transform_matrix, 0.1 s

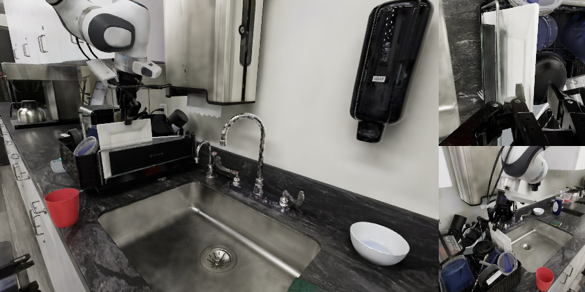R 525 300 257, 0 34 -94, 2 94 34, 32. Camera 206 -458 399, 69 67 -28, 71 -71 4
matrix: -1.000 0.020 -0.001 0.525 0.019 0.939 0.344 0.300 0.008 0.344 -0.939 0.257; gripper: 0.032

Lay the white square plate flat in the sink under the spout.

matrix: -1.000 0.016 -0.002 0.523 0.015 0.940 0.342 0.305 0.007 0.342 -0.940 0.237
